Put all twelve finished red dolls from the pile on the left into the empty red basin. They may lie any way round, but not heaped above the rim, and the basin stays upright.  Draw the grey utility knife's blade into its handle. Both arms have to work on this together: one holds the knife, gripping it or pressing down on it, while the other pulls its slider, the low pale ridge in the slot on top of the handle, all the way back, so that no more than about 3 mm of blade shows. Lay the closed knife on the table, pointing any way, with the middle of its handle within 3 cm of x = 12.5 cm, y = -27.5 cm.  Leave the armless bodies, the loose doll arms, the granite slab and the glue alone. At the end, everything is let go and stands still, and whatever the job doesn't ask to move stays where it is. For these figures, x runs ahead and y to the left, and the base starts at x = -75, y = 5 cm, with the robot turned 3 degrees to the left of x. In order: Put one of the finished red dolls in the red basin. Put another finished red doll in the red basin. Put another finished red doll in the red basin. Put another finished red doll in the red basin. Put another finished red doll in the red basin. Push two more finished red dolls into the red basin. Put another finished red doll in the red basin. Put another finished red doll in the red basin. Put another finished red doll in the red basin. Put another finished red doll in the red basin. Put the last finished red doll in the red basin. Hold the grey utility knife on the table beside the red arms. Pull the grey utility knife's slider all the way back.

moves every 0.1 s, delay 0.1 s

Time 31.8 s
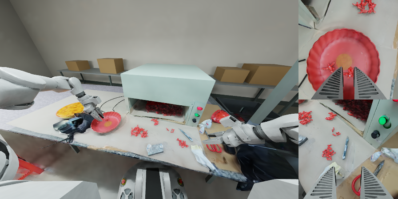C529 R598626341466581547580499560072e623574225 L397630386530595506511503401030e412518313 E500530

L491541492497498501500
L496524492497500501524
L499508496498501500524e496499498
L500487498498501499515e492484498
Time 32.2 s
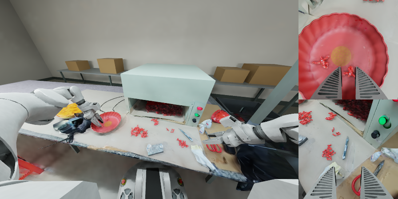C529 R598626341466581547580499560072e623574225 L394641385529595506515502401044e418534316 E500530

L499473496
L517463495499499501500
L535458493499498503500e458406462
L561464491500497504500e467413461
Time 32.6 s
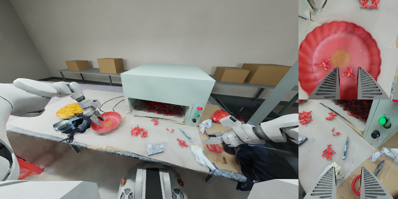C530 R598626341466581547580499560072e623574225 L398634384530595504515499401052e413521313 E500530

L577474490501497504500e482430469
L584484487501498505500e496447480
L581489486500498506500e508462492
L572493488499498505500
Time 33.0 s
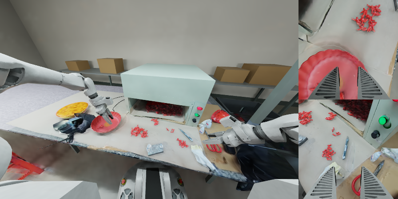C530 R598626341466582547580499560072e623574225 L425627381525597505519500402052e408499305 E500530

L567498490499498505500
L566501488499499505500
L565502487498499505500
L563509486498499505500
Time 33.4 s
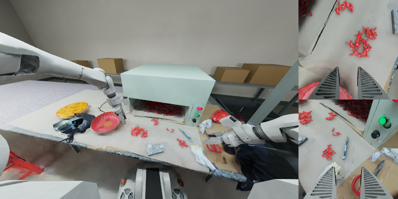C529 R598626341466582547580499560072e623574225 L455625378520598506523501403052e417492309 E500530

L562514486498499505500
L547515486498500504500
L532514490499500503500
L514509495
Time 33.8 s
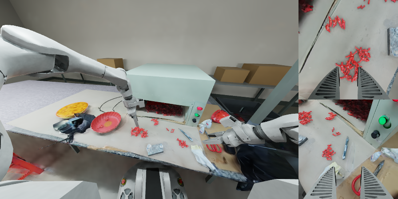C529 R598626341466582547580499560072e623574225 L478628375516599505525501403052e430492316 E500530

L503504497
L497502499
L498501499
L498501499
L498501499
L498501499
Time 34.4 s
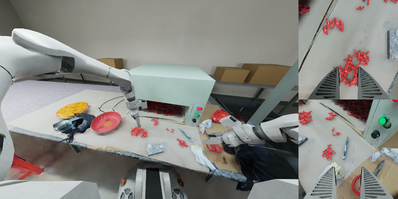C529 R598626341466582547580499560072e623574225 L480629374515599504525501403052e433493317 E500530

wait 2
L505512502
L512524504
L513527502
L510526500
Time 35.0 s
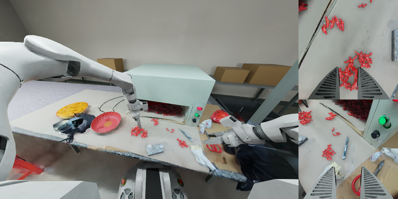C529 R598626341466582547580499560072e623574225 L482635375514599504525501403052e435497319 E500530

L507520500
L505515501
L504512501
L503512502
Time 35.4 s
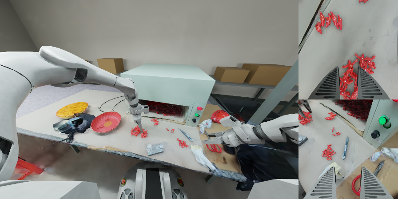C529 R598626341466582547580499560072e623574225 L484643375514599504525500403052e438502322 E500530

L502507502500501500495
L501503502500501500495
L501501501501501500491
L500500501501501500491
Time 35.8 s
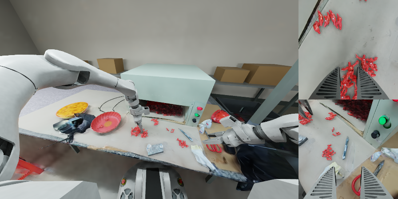C529 R598626341466582547580499560072e623574225 L485645375514599504525500403046e439504322 E500530

L500500501500500500491
L500499502500500500491
L500500501500500500491
L500500500500501500491
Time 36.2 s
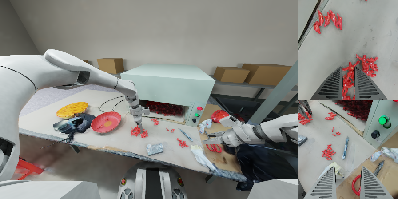C529 R598626341466582547580499560072e623574225 L485645375514599504525500403033e439504322 E500530

L500500500500500500491
L500500500500500500495
L500500500500500500495
L500493499500500500495
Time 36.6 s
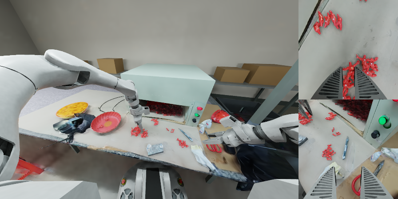C529 R598626341466582547580499560072e623574225 L485645376515599504525500403033e438504322 E500530

L500486499500500500505
L499473500
L500464500
L501466502
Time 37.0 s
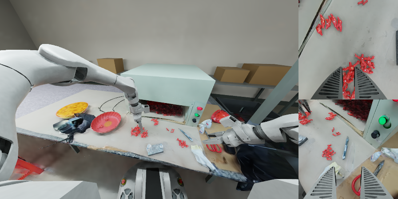C529 R598626341466582547580499560072e623574225 L485639375514599504524500403033e438500321 E500530

L501472501
L501484500
L502492500
L501497499
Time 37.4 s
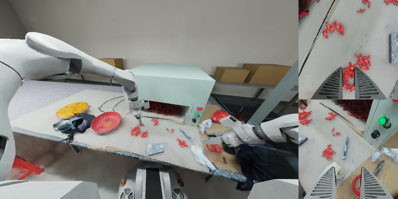C529 R598626341466582547580499560072e623574225 L485631376514599504524501403033e437494319 E500530

L501498499
L502498499
L502498499
L501498499
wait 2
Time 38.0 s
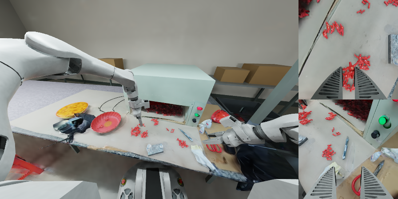C529 R598626341466582547580499560072e623574225 L485630376514599504525500403033e436494318 E500530

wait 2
L487494505500498500500
L475489510501497499500
L454486520503494497500
L443484525503491496500
L437489529503489495500
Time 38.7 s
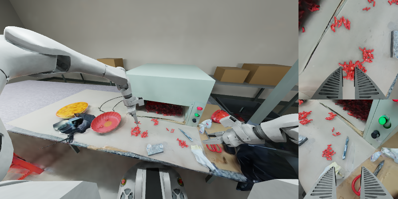C529 R598626341466582547580499560072e623574225 L473626379517598506531500405033e429493315 E500530

L436494531504488495500
L433498529504487495500
L433499529504487494500
L433500529504487494500
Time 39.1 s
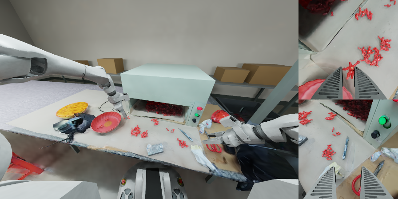C529 R598626341466582547580499560072e623574225 L448623390523596513546501411033e416495310 E500530

L432503526504487495500
L432510524503488496500
L433516524502489496500
L451536517502491497500
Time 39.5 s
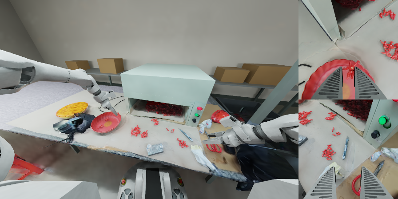C529 R598626341466582547580499560072e623574225 L422624400528593523561501421033e410502308 E500530

L469552510502492498500
L485548502500496498500
L491536498
L498519498500500500523
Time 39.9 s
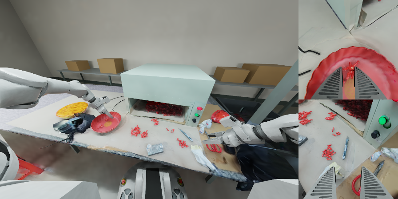C529 R598626341466582547580499560072e623574225 L410639404529592527568500427033e411515312 E500530

L501507499500500501523
L502487500500500501515
L501472499
L513462491500505502500
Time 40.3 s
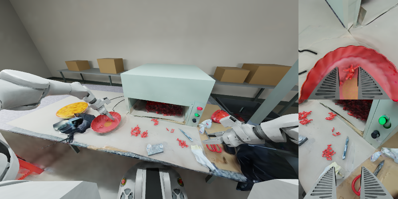C529 R598626341466582547580499560072e623574225 L412639404529592527568499427054e411515312 E500530

L526458481499510504500
L542471475500514505500
L550487471500515506500
L553497466498516507517
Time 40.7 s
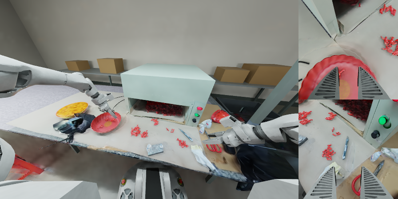C529 R598626341466582547580499560072e623574225 L426627395529594521557501418054e407502306 E500530

L552498466498517507517
L553499466498519507509e510486502
L553500466498519508500
L555501466498518507500
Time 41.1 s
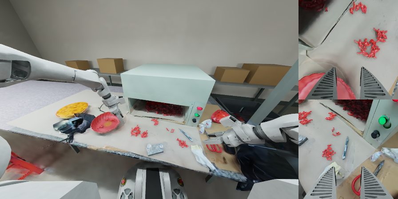C529 R598626341466582547580499560072e623574225 L448626381524596511535501406070e410495306 E500530

L554502466499517507500
L554505466499515506500
L554509465498514505500
L541511472498511504500
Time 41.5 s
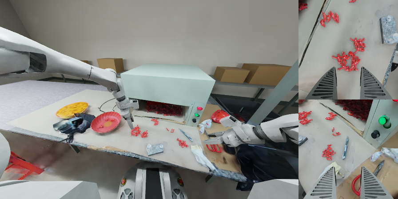C529 R598626341466582547580499560072e623574225 L471626368518598504514502401070e419490310 E500530

L529512479499507503500
L514508490500503502500
L504505495
L500502499
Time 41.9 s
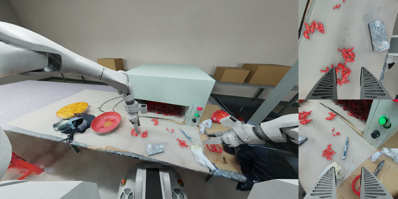C529 R598626341466582547580499560072e623574225 L481629362515599501505501400070e427490314 E500530

hold
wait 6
L508511499500504500495
L516522498500509500495
L514527500500508500500
